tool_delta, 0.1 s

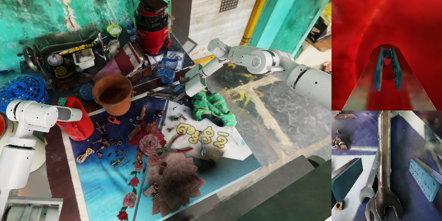R 52 869 606, -66 74 -13, 6 23 97, 67. L -388 751 426, 2 88 47, 99 4 -11, 11. Camera 893, 0 86 51, 100 0 0

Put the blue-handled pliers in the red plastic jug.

R500500500500500500495 L500500500500500500489
